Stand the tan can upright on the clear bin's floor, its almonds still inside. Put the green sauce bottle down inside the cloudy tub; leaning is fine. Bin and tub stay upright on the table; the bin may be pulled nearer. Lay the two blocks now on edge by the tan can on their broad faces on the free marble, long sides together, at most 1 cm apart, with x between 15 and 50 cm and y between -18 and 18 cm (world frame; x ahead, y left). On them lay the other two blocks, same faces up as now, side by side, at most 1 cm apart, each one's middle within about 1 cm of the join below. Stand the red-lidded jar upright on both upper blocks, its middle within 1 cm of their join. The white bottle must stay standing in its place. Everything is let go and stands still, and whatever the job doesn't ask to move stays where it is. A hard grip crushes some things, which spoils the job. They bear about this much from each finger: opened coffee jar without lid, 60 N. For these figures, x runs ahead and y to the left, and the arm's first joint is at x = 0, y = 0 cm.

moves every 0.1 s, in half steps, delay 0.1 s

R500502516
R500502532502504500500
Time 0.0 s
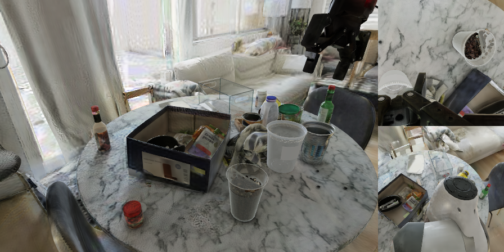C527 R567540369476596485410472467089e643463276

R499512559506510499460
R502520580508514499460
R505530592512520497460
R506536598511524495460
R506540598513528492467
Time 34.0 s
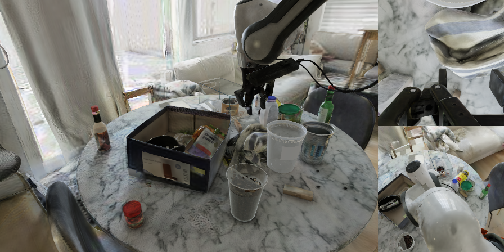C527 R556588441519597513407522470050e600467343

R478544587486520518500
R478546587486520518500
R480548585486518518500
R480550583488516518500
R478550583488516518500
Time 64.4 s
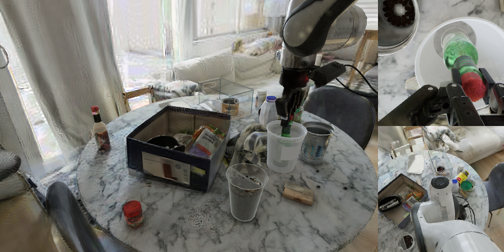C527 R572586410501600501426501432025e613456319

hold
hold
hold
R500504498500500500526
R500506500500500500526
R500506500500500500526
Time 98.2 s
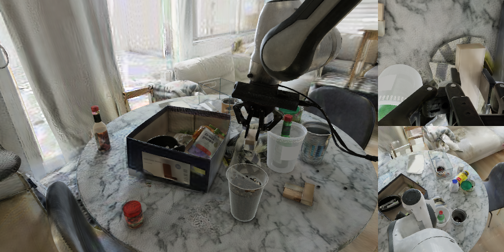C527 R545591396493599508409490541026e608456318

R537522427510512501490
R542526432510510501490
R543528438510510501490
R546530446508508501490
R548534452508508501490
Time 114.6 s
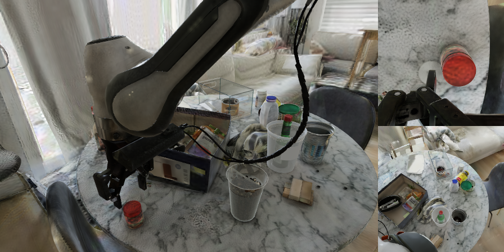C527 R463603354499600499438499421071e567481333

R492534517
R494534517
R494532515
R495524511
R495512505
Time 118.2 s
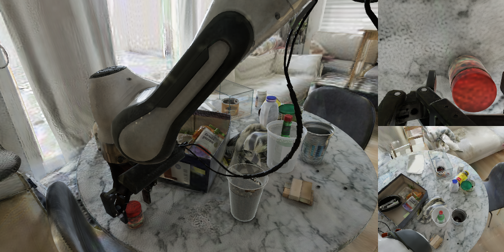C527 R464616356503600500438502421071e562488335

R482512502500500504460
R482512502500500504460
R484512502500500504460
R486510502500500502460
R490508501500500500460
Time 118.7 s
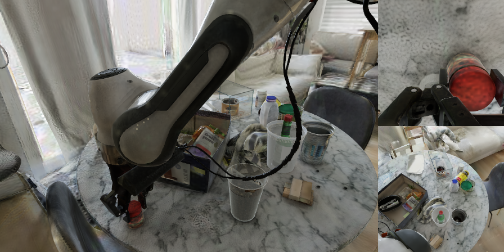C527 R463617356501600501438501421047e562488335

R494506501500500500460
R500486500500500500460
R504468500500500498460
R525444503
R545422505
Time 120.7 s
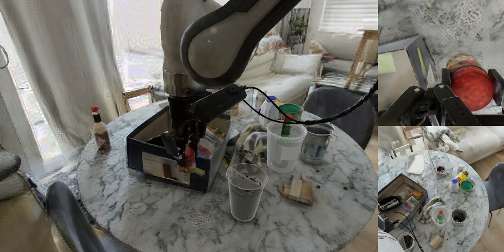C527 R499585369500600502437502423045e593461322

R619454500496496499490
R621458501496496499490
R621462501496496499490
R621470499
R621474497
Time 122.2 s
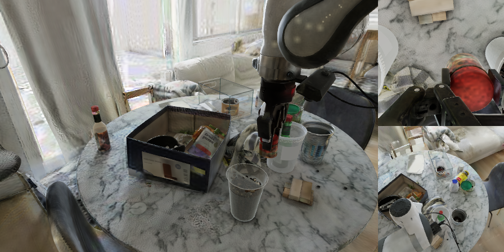C527 R551584378503600500437502423045e617454304

R589548483501496506490
R584552482
R580556480
R574556481
R558542483
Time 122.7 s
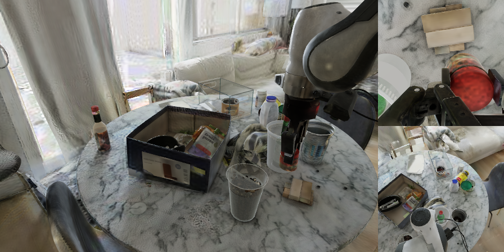C527 R565594376502600500437501423045e619454304

R547542486
R535540490
R531538492
R530536494
R526528495
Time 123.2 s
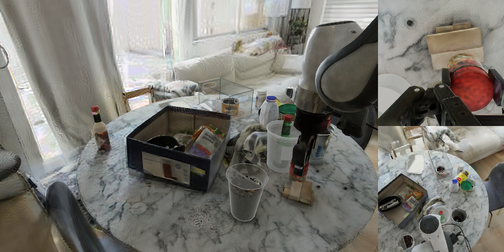C527 R571603374501600500437501422045e618454307

R522524497
R518520498
R516520498
R516522498
R516522496
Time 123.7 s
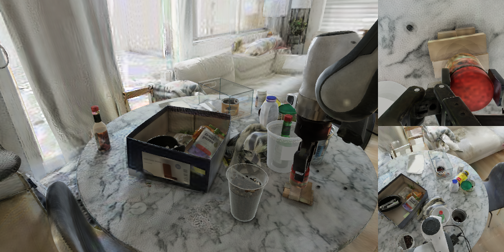C527 R571606374501600500437501422045e615455311

R516518496
R516512496
R516506496
R516502498
R514500498
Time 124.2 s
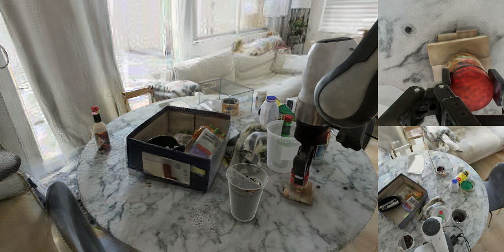C527 R572609374501600500437501422045e613455314

R512498497
R507498495
R503496496
R500496496
R498494496
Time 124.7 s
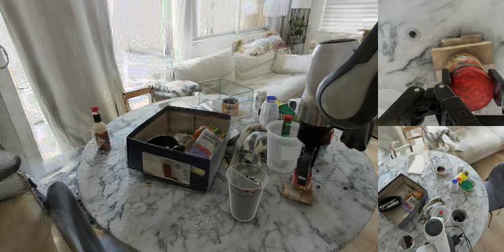C527 R574609374501600500438500421045e614455313

R498494498
R498496498
hold
hold
hold
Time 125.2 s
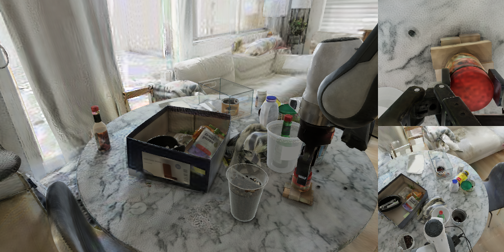C527 R573609374500600501438501421045e614455313

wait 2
R502508498
R505514495
R505514495500500498528
R502512500500500498528
R500510502500500500528
R499510504500500500521
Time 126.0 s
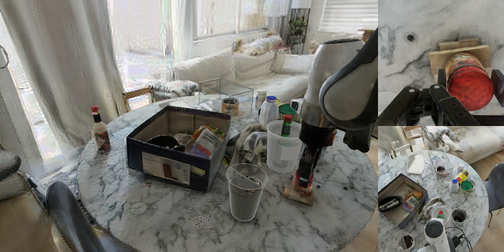C527 R574609373500600500438500421056e614455312

R499510504500500500512
R499510504
R499490504
R499470504
R499440504
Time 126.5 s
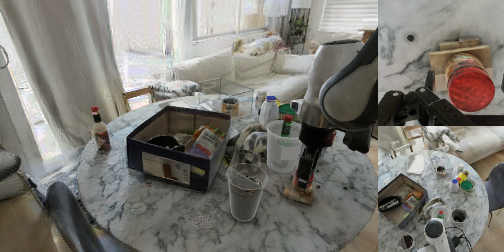C527 R574609373500600501438501421073e615455311

R500414502
R502392500
R504378500
R506384497
R507394495
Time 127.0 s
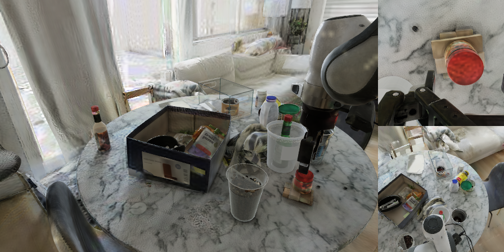C527 R573595374500600500438500421073e622455300

R507426495
R509454495
R509476495
R510488497
R510492497
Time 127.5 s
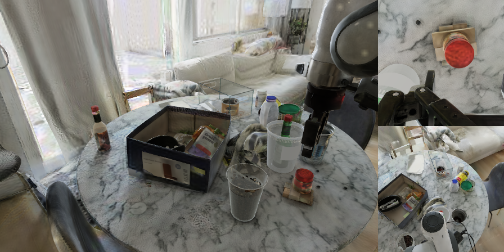C527 R573587374499600501438500421073e629456290

R510492497
R508490499
R506490501
R502492504
R500496502
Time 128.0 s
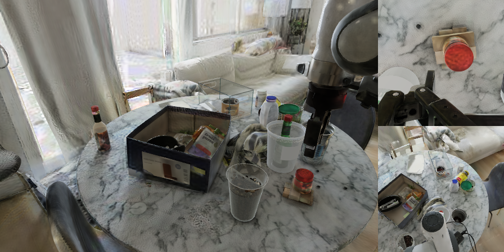C527 R574586373500600500439500421073e629456290

hold
hold
hold
hold
hold
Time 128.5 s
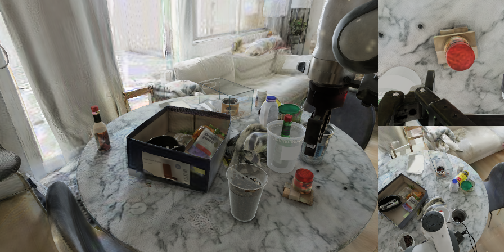C527 R574585374500600500438501421073e629456289

hold
hold
hold
hold
hold
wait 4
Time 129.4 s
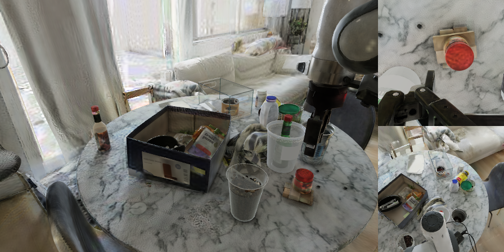C527 R574585373500600500438501421073e629456289

done
